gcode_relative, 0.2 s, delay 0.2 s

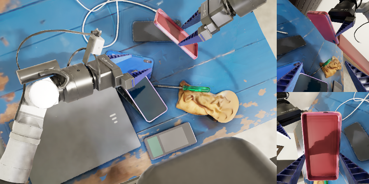R 412 -209 184, 3 82 -57, 67 -44 -60, 81. L 383 -63 183, 7 -94 -33, -72 -28 64, 102. Camera 180 19 997, 15 -6 -99, -38 -93 0

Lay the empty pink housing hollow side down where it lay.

T1 G91 G1 X6.2 Y5.3 Z7.9 A2.7 B1.4 C-1.9 S40.3
T2 G91 G1 X2.4 Y-2.0 Z4.5 A-3.3 B2.1 C1.6 S102.0
